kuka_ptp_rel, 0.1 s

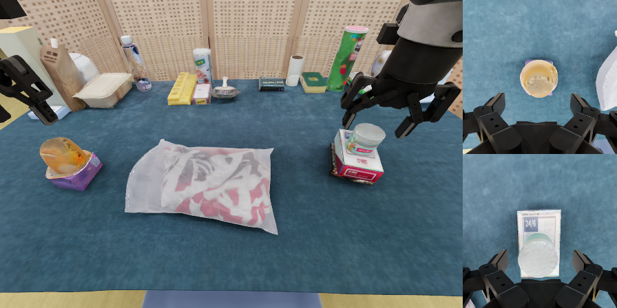R joints -18 -6 13 -157 3 152 -33, 396 -288 109, 2 0 -100, -34 -94 -1, 85. L joints 10 -15 3 -156 2 141 -26, 382 340 161, 0 0 -100, -12 -99 -1, 85. Camera 113 -12 337, 70 0 -71, -1 -100 -2

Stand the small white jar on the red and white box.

R: PTP_REL {A1 0.08, A2 -1.29, A3 -0.09, A4 0.33, A5 0.22, A6 -1.58, A7 -0.17}
L: GRIP(84.9)
